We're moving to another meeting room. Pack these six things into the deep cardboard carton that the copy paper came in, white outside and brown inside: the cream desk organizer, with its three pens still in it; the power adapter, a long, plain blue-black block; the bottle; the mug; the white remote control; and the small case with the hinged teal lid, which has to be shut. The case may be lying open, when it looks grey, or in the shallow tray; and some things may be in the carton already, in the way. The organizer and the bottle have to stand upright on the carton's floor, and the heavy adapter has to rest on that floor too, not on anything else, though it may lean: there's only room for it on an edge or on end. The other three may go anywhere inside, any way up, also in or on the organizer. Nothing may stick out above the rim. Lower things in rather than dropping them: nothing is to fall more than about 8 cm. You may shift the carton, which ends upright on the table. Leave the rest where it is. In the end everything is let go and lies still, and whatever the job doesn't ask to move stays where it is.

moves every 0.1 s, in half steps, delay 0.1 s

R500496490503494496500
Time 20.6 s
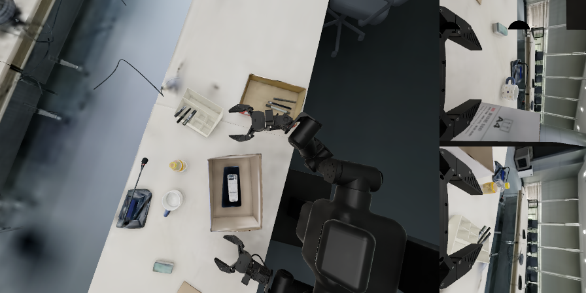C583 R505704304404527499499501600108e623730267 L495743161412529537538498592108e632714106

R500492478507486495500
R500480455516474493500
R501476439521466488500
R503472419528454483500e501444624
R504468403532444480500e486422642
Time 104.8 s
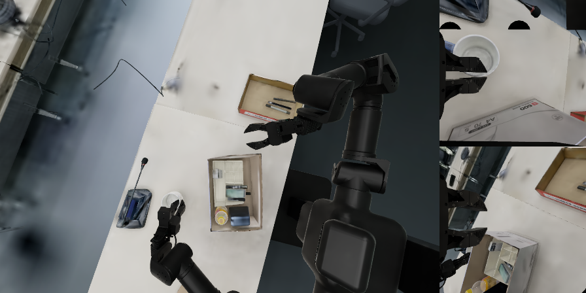C583 R529683285445583501523517404041e619641323 L453735214509588546598499482011e512672133

L549356530503526507490
L557358531502528509490
L567364533502532509490
L573368532502534509490e501454504
L585378534502536511490e501456506
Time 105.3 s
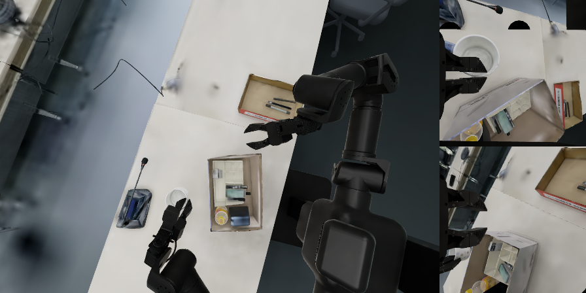C583 R529683285445583501523517404041e619641323 L469703220517589542591502458011e512658131

L596386540502540513490
L607416538499542514490
L613442539497542514490
L628480536493544513490
L635504537493546515490
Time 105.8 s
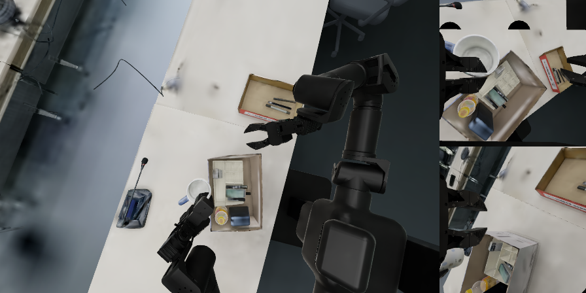C583 R529683285445583501523517404041e619641323 L496687230522592533570509429011e512650134

L634534533491544517490
L628552532490542519490e503484537
L617570528488540520490e504488543
L605582524488538522490
L582582517492530519490
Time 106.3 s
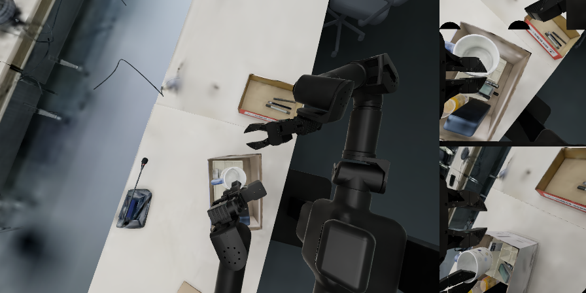C583 R529683285445583501523517404041e619641323 L527702238516597517538510408011e513649143

L563576512493522515490
L531558506496510509490
L518542503499506506490
L502520500
L502504500
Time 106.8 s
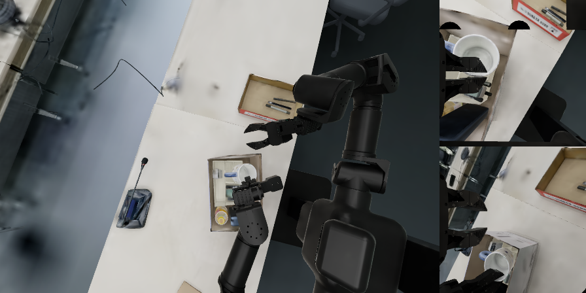C583 R529683285445583501523517404041e619641323 L535716239510599512528509404011e513651149

L500496502
L500496502
L500496502
L500496502
L500496502
L500496502
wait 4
L500512502498500500490
L502524502
L502546502496498499490
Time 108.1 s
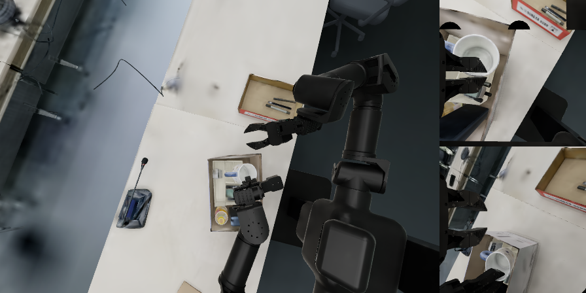C583 R529683285445583501523517404041e619641323 L535717240509599512527509404011e513652150

L502560502
L502554500
L501544496
L500536498
L503532496
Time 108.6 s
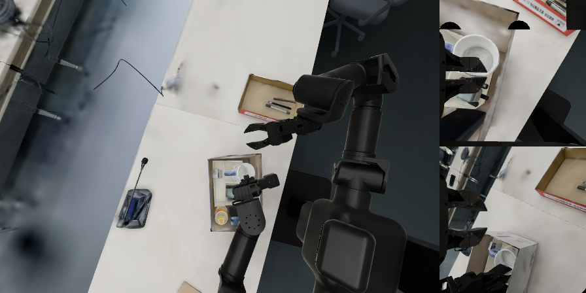C583 R529683285445583501523517404041e619641323 L535728240509599511528508404011e513657151

L502528498
L502528498e501526504
L502518498e501522504
L505508497
hold
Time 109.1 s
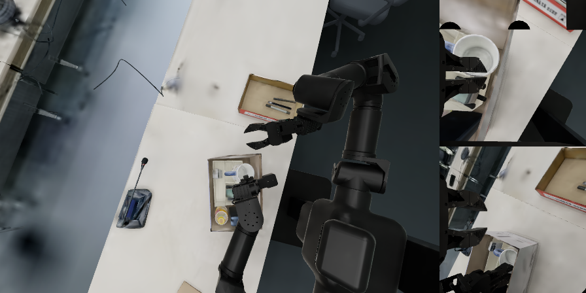C583 R529683285445583501523517404041e619641323 L535732240509599511528508404011e513661151

hold
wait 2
L500502500498500500516
L500502500498500500516
L500502500498500500514
L500502498498500500506
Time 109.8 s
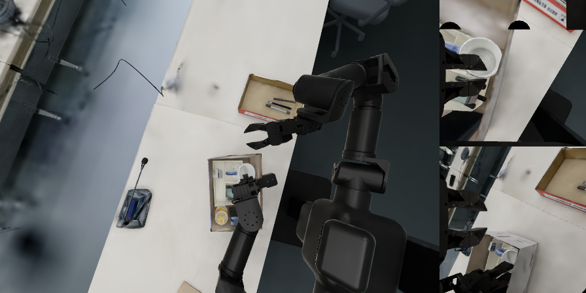C583 R529683285445583501523517404041e619641323 L535732240509599511528508404024e513661152

hold
hold
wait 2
L498486498
L498470498502500500500
L494442497
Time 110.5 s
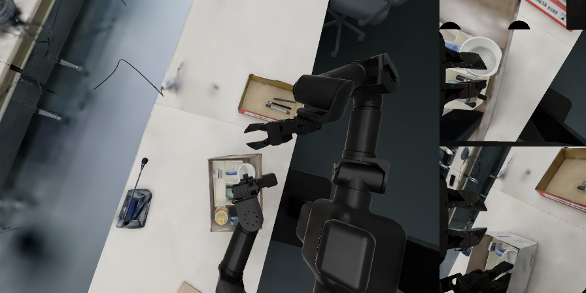C583 R529683285445583501523517404041e619641323 L535730240510599510528507404025e513659150

L492424490
L483418470
L479422449
L472424420
L468424400
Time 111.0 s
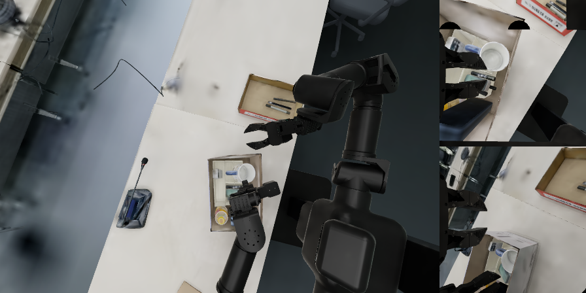C583 R529683285445583501523517404041e619641323 L531712228510599510528507404025e513651138

L464428387
L467432382502500502500
L470438378501498504500
L470440378
L469444380502498502500
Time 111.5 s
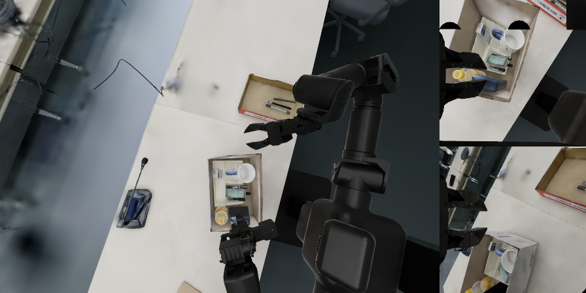C583 R529683285445583501523517404041e619641323 L522695197509599510529507405025e518647110

L469446382503496505500e559488391
L476454398503496505500e558486409
L480462411
L487476439
L489484459502496502500
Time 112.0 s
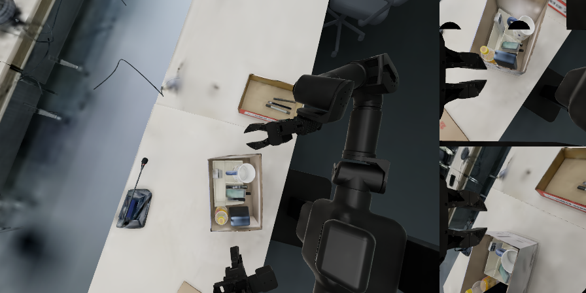C583 R529683285445583501523517404041e619641323 L517685173507599511531509405025e529646089

L493490482
L497496493e509490494
L500498500e504490499
hold
hold
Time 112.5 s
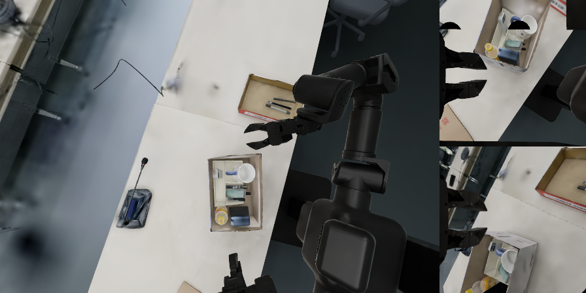C583 R529683285445583501523517404041e619641323 L516684171506599512532510406025e532645086

hold
hold
hold
hold
hold
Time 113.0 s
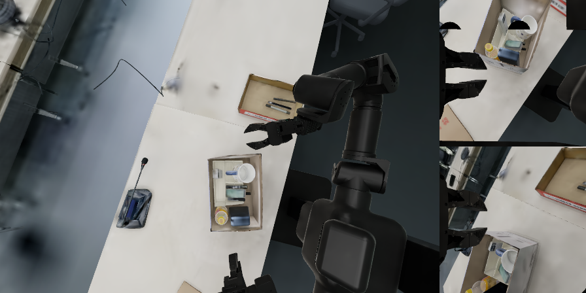C583 R529683285445583501523517404041e619641323 L516684171506599512532510406025e532645086

hold
hold
hold
hold
hold
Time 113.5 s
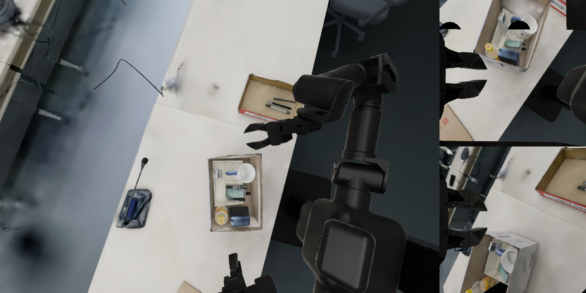C583 R529683285445583501523517404041e619641323 L516684171506599512532510406025e532645086

hold
hold
hold
hold
hold
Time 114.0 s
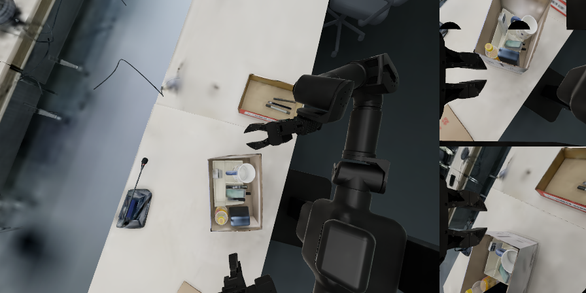C583 R529683285445583501523517404041e619641323 L516684171506599512532510406025e532645086

done
